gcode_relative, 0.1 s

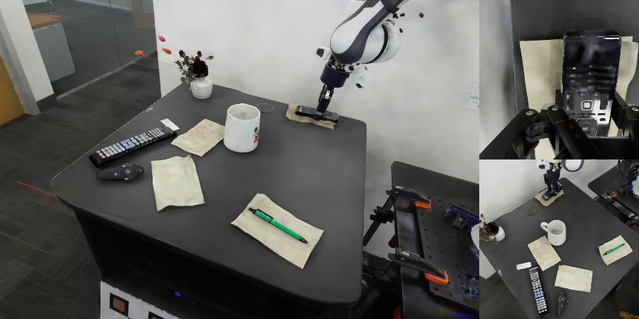R 451 -361 21, 10 2 -100, -4 100 1, 49. Camera 444 525 481, 22 -74 -63, -93 -35 9

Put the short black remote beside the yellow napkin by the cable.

G91 G1 X0.4 Y-0.4 Z0.4 A-0.1 B-0.1 C-0.1 S9.9
